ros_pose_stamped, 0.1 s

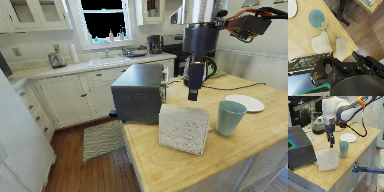R 466 170 234, 0 0 -100, -50 87 0, 78. Camera 302 469 400, 71 -53 -47, -63 -78 -7
pose: {position: {x: 0.4659, y: 0.1704, z: 0.2345}, orientation: {x: 0.258, y: -0.966, z: 0.001, w: 0.002}}
gripper: {position: 0.0777}

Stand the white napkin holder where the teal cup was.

finished: true
